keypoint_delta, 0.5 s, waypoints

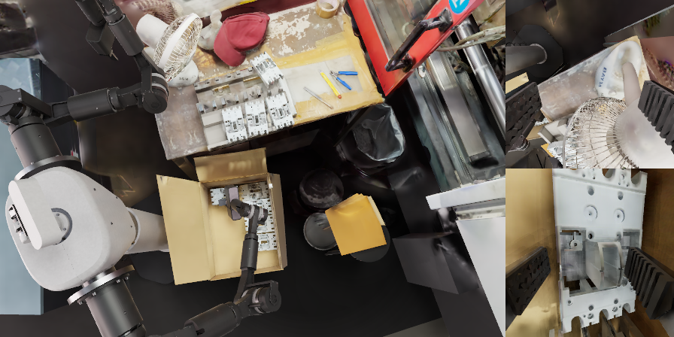R -118 1605 186, -31 91 27, -12 -32 94, 64. L -456 1051 636, 0 100 -2, 18 2 98, 80. Camera 1342, 0 98 20, 100 0 0

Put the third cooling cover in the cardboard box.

R504331511493489534510509477 L500500500500500500500500500
